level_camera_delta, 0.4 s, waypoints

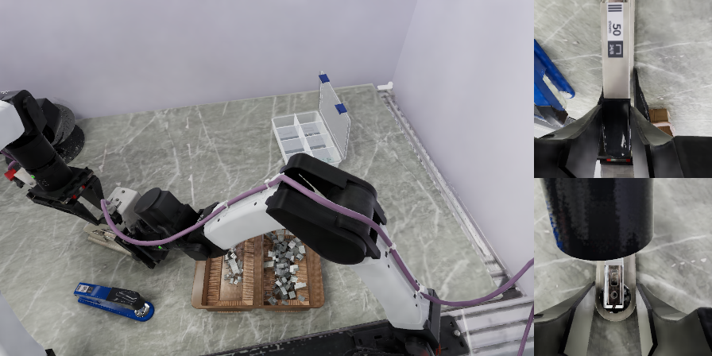R -267 692 377, -79 55 27, 32 0 95, 38. L -337 602 402, 16 98 -7, 35 1 94, 27. Camera 711, 0 77 63, 100 0 0

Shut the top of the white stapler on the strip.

R500500499500500500493 L533549490500497499494
